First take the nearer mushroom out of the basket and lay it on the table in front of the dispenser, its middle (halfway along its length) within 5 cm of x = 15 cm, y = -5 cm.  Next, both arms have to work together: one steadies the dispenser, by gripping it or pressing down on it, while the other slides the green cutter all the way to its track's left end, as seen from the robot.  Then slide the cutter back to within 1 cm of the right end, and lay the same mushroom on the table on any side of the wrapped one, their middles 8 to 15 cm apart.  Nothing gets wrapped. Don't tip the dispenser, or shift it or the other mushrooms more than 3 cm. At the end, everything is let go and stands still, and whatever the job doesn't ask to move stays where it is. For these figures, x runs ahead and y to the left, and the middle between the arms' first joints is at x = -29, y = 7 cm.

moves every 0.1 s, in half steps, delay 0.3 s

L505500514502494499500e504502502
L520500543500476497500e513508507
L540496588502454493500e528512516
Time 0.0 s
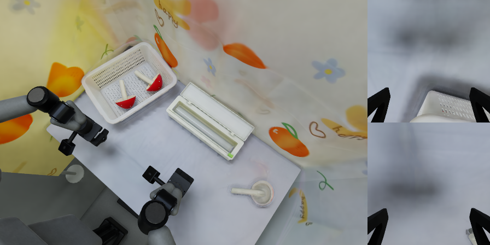C574 R493696244503600502558496582089e505609167 L415698296500600500417500555089e332640279

L554494622505438491500e543514523
L565488637507430487500e555510528
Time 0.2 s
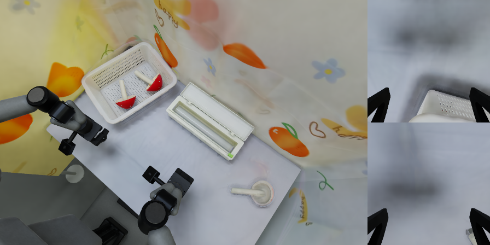C574 R493696244503600502558496582089e505609167 L416698299500600500413500550089e334640280

L568486637507430487500e564506534
L565482630507436490500e570500535
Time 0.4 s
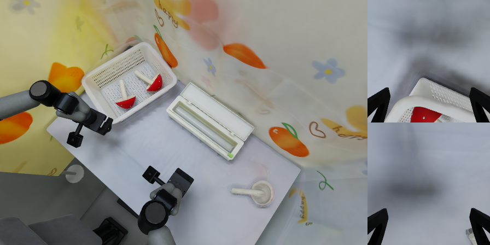C574 R493696244503600502558496582089e505609167 L420698312502600503405501530089e337641282

L559482609505446491500e569494530
L549482581507458492500e557490524
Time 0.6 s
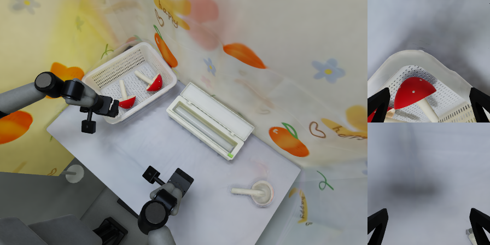C574 R493696244503600502558496582089e505609167 L426697326504600507400504505089e343642285

L535488546505476496500e537494515
L519498515500492497500e518498507
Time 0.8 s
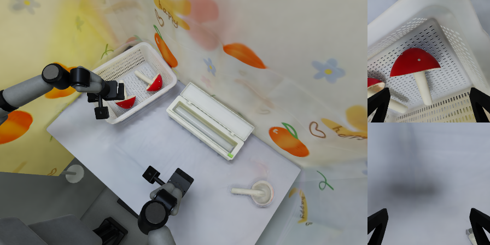C574 R493696244503600502558496582089e505609167 L431695338505599510401506484089e349641288

L510504500
L504508495
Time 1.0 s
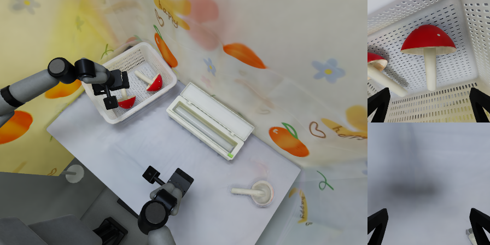C574 R493696244503600502558496582089e505609167 L434693344505599513404508475089e353640290

L504508495
L502508496
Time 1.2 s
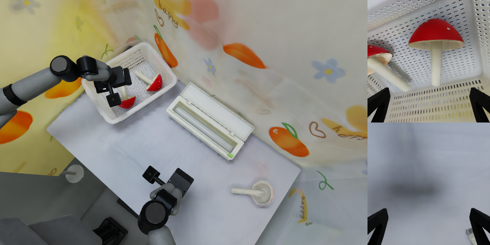C574 R493696244503600502558496582089e505609167 L435693344506599513404509474089e354640290

L504508495
L502506496
L502504496
hold
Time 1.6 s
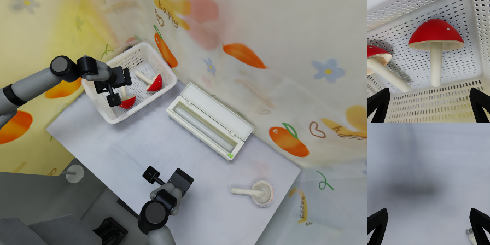C574 R493696244503600502558496582089e505609167 L435693344506599513404509474089e354640290

hold
R517500509501486494460 L496520511500498500460
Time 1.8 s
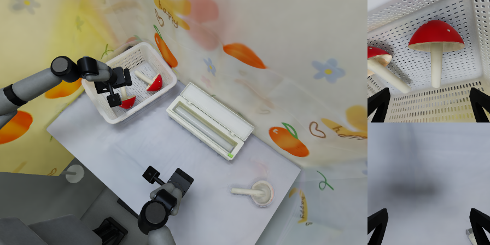C574 R493696244503600502558496582089e505609167 L435694344506599513404509474089e354640290

R535502519500474487460 L491538522500498500460
R547502522499468483460 L484556532501498502472
R541500524501466484481 L486562531500500500492e520506503
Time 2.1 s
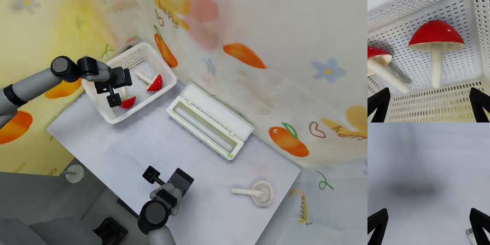C574 R494696245504600503556496583083e505609167 L435694344506599513404509474083e354640290

R541498524502466486500e495480506 L488564530e522506503
R543500523501466484500e496482508 L488564527
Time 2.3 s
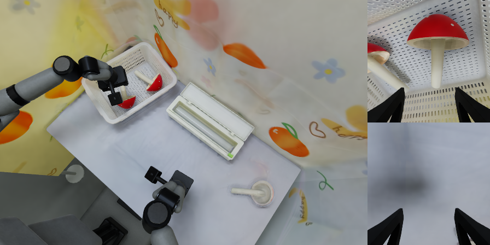C574 R498696247509600504547493588047e504608168 L434698347506599513404510472051e355641290

R546496527504466482500 L497554520
R544496531504464482500 L502554509
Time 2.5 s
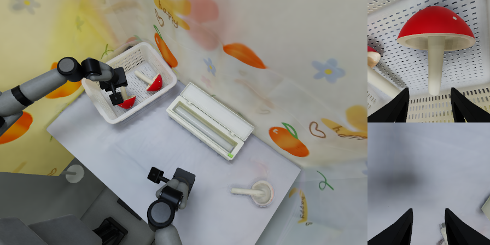C574 R503697249514599505533490594035e504607168 L431708350505599512404508472046e358643290

R544498527503466485500 L504544502
R544500527503466485500 L500540497
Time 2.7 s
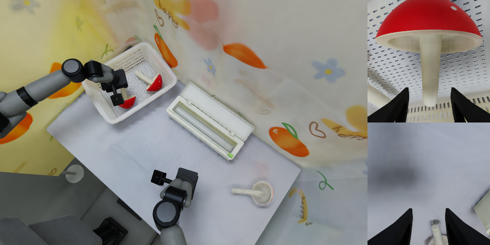C574 R506697250517598506524489596035e504606169 L431712353505599513404509472046e360644290

R543498530503466485500 L502520499500500500460
R544498531504466482500 L500506500500500500460
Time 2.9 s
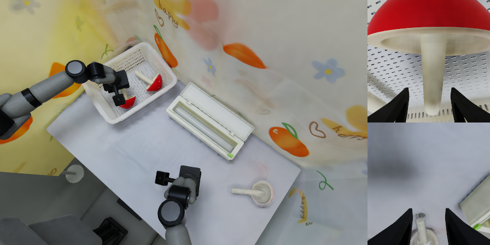C574 R512697253523597510509487599035e504605169 L431718354506599513404509472046e362647290

R542496531504466482500 L500498503500500500467
R540498529503466485500 L497498502500500500479
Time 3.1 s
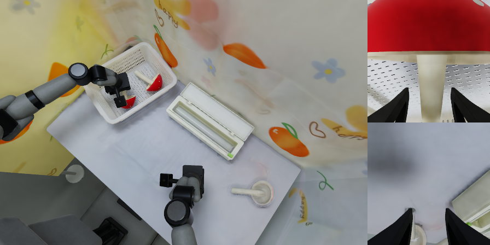C574 R515698255525596513499487599035e504605169 L431720353506599513404509472040e363648290

R543498530503466485500 L498498501500500500479
R543498530503466485500 L498498501500500500479
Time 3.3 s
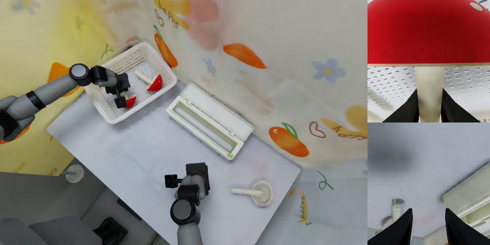C574 R520698258530594518484487598035e504606170 L432721353506599513404509472021e363648290

R539500528502464486500 L498478501
R539500531503464485500 L498458501
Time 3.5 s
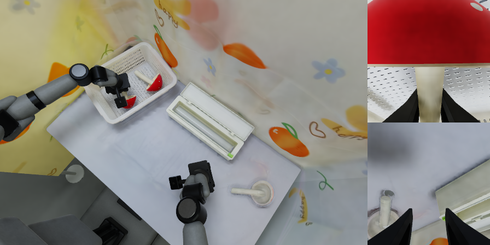C574 R524698260532592521475487596035e504606171 L432721353506599513404509472021e363648290

R540500529502466483500 L498436501
R538500529502466486500 L496422505
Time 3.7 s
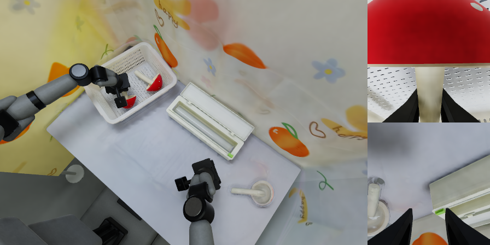C574 R529698263535590527459489591035e505606172 L432720353506599513404509472021e363648290

R534500527503468488500 L497412510
R530502522501472489500 L496418508
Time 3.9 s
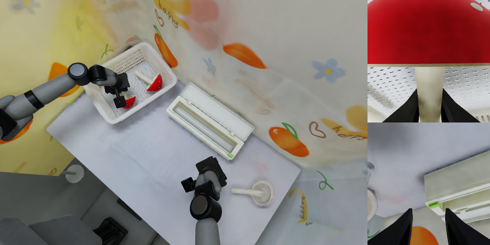C574 R534697265537587532448491585035e505607174 L432716352506599511404509473021e361646290

R521506517501478492500 L495430506
R516506518502482493500 L495444504
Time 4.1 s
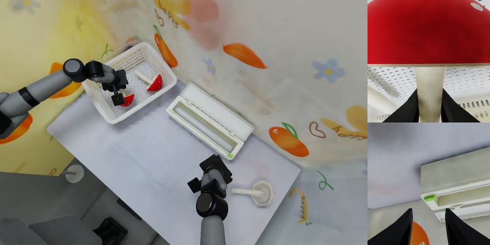C574 R537697268538585536441493580035e505608175 L432710352506599512404509473021e360644290

R514504515501484494500 L495454504e492460506
R511506511499486496500 L498462501e495458506
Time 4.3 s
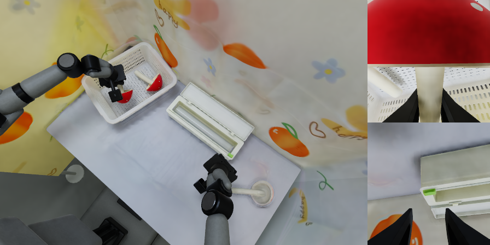C574 R540697269538584539434495575035e506608177 L432703353506599512404509473021e358641291

R507504510500488497500 L497464502
R505504509500490497500 L496474505
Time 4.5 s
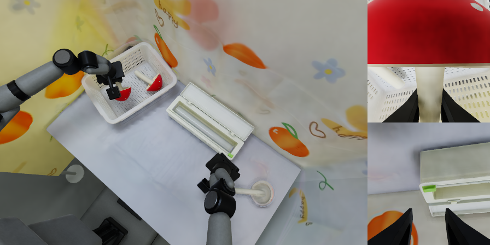C574 R542697271538582542429496571035e506609178 L432698353506599512404509473021e358638292

R503504508500492497500 L494482502
R502502506502494499500 L499484498
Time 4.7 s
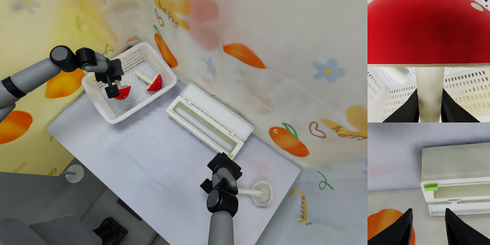C574 R544697271538582544426498568035e506610179 L432694353506599513404509473021e357634292

R500506507500494500500 L497488500e500476503
R501510504 L497494500e500476503
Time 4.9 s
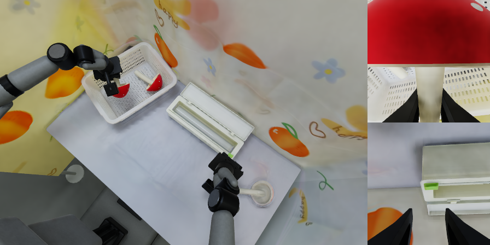C574 R545697272538581545425499566035e506610179 L432692354506599513404510472021e357633292

R501512504500496500500 L497494502
R498512504500494500500 L494496505
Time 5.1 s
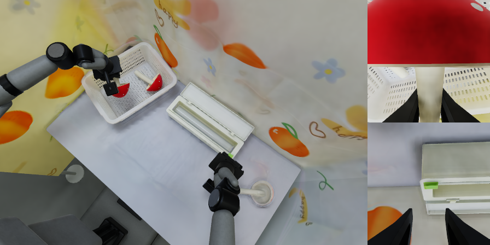C574 R545698272537581545423499564035e506610179 L432691354506599513404510473021e357632292

R501510504 L495496504
R498504504
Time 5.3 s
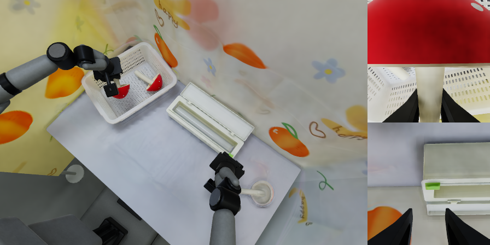C574 R545699273537581546423500563035e506611180 L432691353506599513404509474021e357630293

R496502505
R495500504
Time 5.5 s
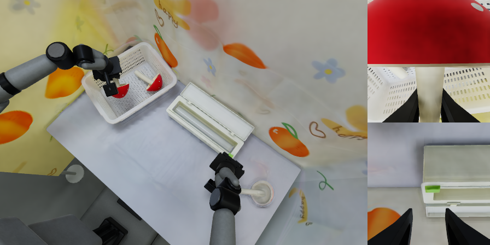C574 R546700273537581546422500562035e506612180 L431691353505599513404509473021e357630293

R495502504
R497502502
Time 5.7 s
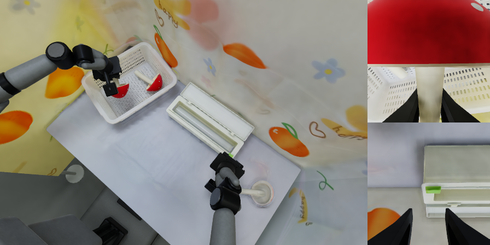C574 R546700273537581546422500562035e506612181 L431691353505599513404509473021e357630293

hold
hold
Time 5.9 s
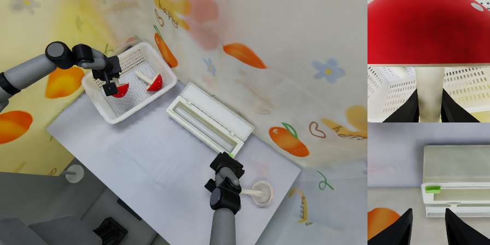C574 R546700273537581546422500562035e506612181 L431690353505599513404509473021e357630293

hold
hold
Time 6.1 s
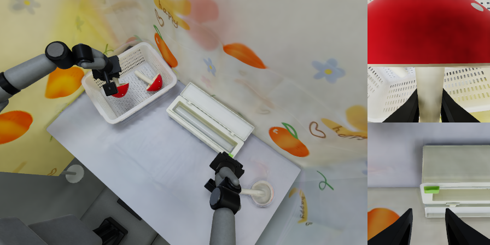C574 R546700273536581546422500562035e507612181 L431690353506599513404509473021e357630293

L516500485500504500490
L531500468
L547500449500510500490
L552500442500512500490
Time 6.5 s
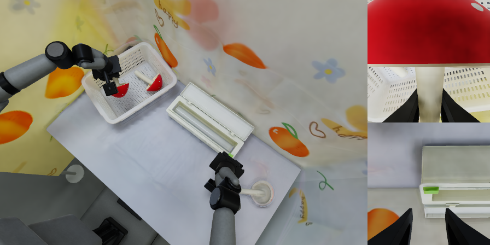C574 R545700273536581546421500562035e507612181 L431690353506599513404509472021e357630293

L553500441500510503490
L553500441500510503490e521492504
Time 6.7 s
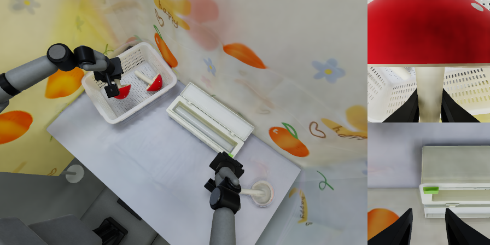C574 R545700273536581546421500562035e507612181 L434690350506599513404510473021e357630292

L554500443500510500490e522488503
L555494447502510499490
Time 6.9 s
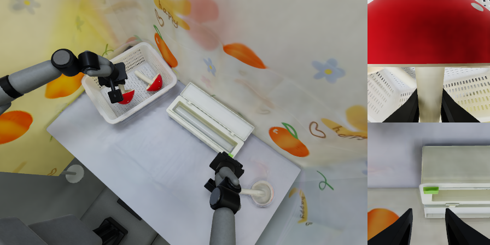C574 R545700273536581546421500562035e507612181 L439690345507599512403510476021e357630293

L560492446502510499490
L559494442502510499490
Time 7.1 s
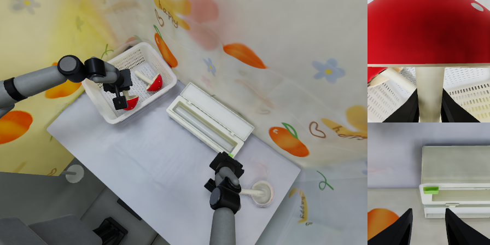C574 R545700273536581546421500562035e507612181 L443691339505599512403508479021e359630293

L554502438500512500490
L552502440498512501490e532494503
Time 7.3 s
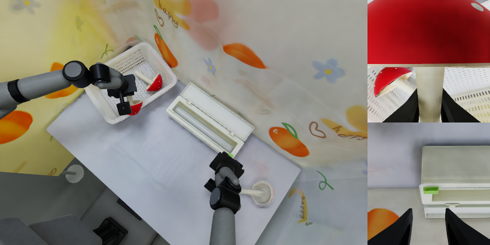C574 R545700273536581546421500562035e507612181 L448691334507599512402509481021e361629293

L553498441498510501490e538490503
L557492446502510499490
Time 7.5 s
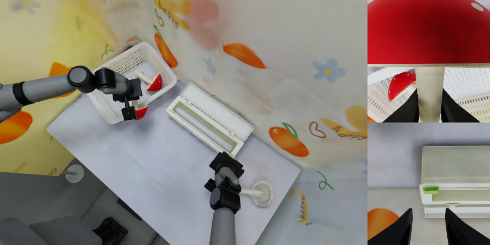C574 R545700273536581546421500562035e507612181 L454690329508599512402510484021e363630293

L557496449502508499490
L554502443500510500490
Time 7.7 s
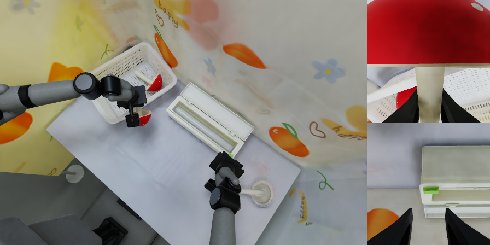C574 R545700273536581546421500562035e507612181 L458691323507599511401508488021e366630294

L554510436498512501490e546498500
L555510440500510500490e547494499
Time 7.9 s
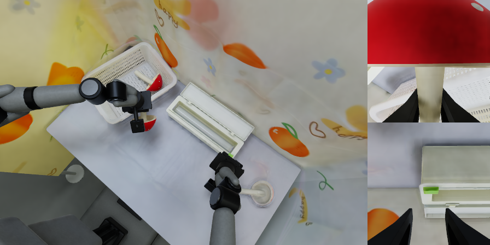C574 R545700273536581546421500562035e507612181 L463690319508599511401509490021e370630294

L554510448502508499490
L554514448502508499490
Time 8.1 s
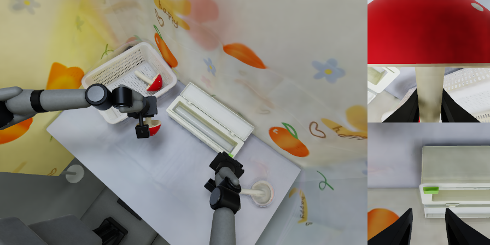C574 R545700273536581546421500562035e507612181 L468691313508599511401509493021e373631294

L552522450502510499490
L548534445500510500490
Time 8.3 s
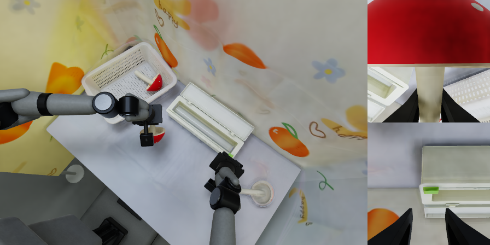C574 R545700273536581546421500562035e507612181 L473693307508599510400508496021e378630294

L547538449500508500490e550510489
L544546449498508501490e550510487
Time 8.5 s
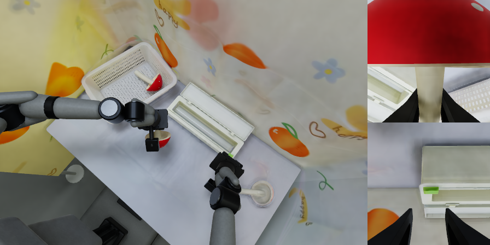C574 R545700273536581546421500562035e507612181 L479694302509599511400509500021e383632293

L540548454498508501490
L545542457500506497490
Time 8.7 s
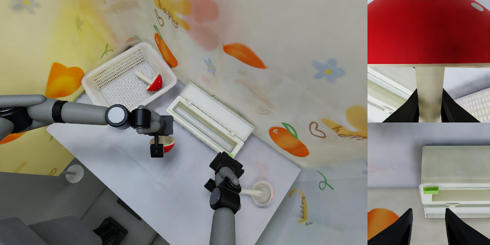C574 R545700273536581546421500562035e507612181 L482697299510599511400510501021e386633292

L540550457502506499490
L535560453498508501490
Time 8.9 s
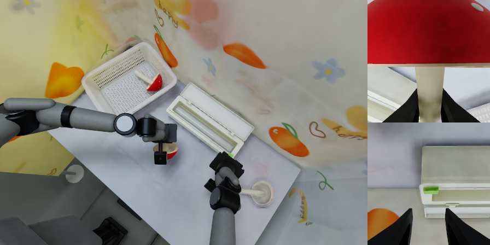C574 R545700273536581546421500562035e507612181 L486703293509599510400508504021e392635291

L528558464497506500490
L522554473
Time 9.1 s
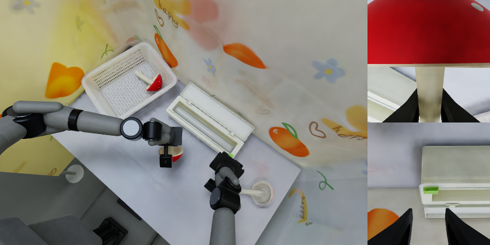C574 R545700273536581546421500562035e507612181 L490707290510599511401509506021e395638289

L511548481
L505542486
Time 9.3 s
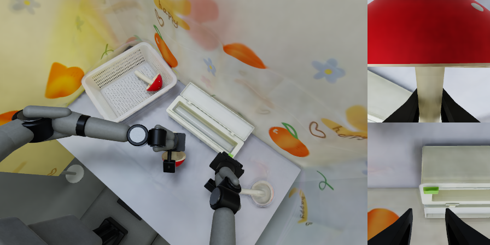C574 R545700273536581546421500562035e507612181 L493713288510599510401510506021e399641287

L504526492
L504516492
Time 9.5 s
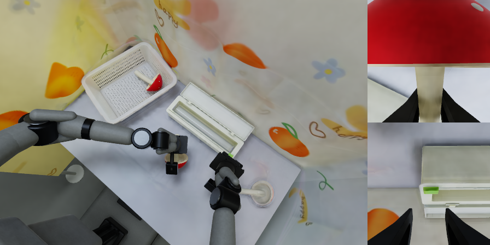C574 R545700273536581546421500562035e507612181 L494716287510599510401510506021e400642286

L504506489500504500527
L504500492500504500527
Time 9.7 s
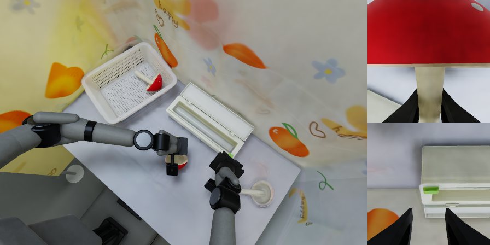C574 R545700273536581546421500562035e507612181 L494720287510599510401510506021e401644285

L502484493501504502524
L502470493500502500506
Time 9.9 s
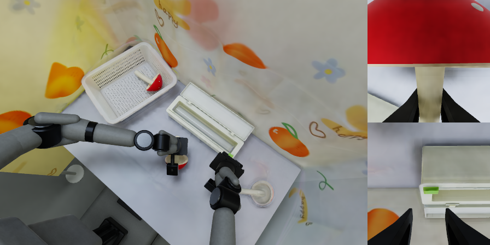C574 R545700273536581546421500562035e507612181 L494721286510599510401510506023e401645285

L502456493
L499450498
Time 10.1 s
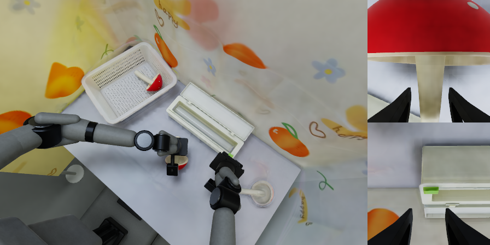C574 R545700273536581546421500562035e507612181 L494721286510599510401510507046e401644285

L494448502
L500442503
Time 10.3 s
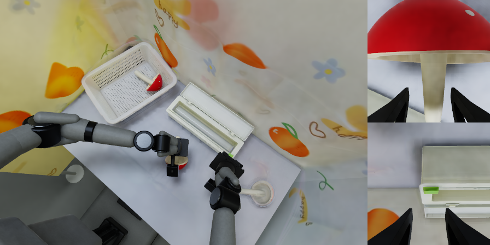C574 R545700273536581546421500562035e507612181 L495717284511599510401510509046e401643285

L501462502
L500486500
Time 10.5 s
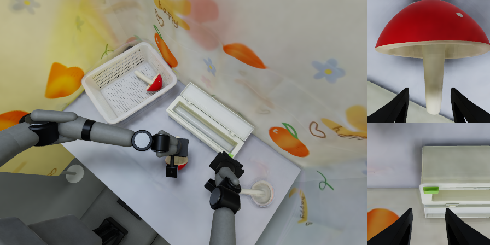C574 R545700273536581546421500562035e507612181 L495713284511599510401510509046e400641286

L494500499
L495502496
